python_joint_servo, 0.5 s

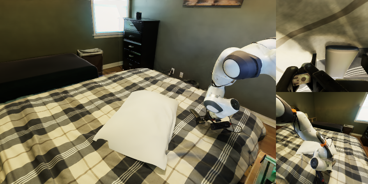R joints -9 54 -24 -113 141 158 -131, 466 -363 50, 47 -25 -85, 46 89 0, 80. Camera 195 559 758, 64 -57 -51, -64 -77 6
arm.servo_j([-0.158, 0.936, -0.418, -1.969, 2.461, 2.756, -2.281])
arm.gripper.move(0.080)

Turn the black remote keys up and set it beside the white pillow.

arm.servo_j([-0.167, 0.949, -0.413, -1.958, 2.448, 2.750, -2.269])
arm.gripper.move(0.036)
